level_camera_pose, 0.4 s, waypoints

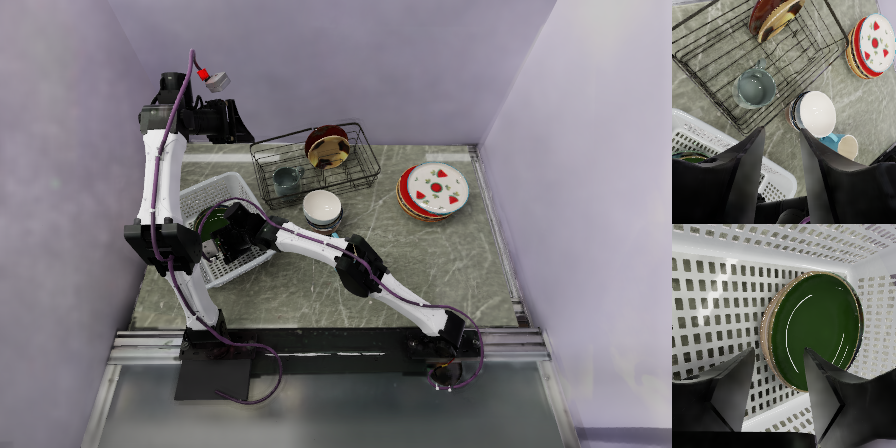R -320 904 469, -78 62 5, -42 -59 69, 48. L -227 630 633, 57 56 60, 82 -44 -37, 35. Camera 969, 1 86 51, 100 -1 0
R420726367422562505458441569048 L443657408557556560582456463035

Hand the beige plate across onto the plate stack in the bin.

R427704372412548504464428560048 L444659410557556560582459461036
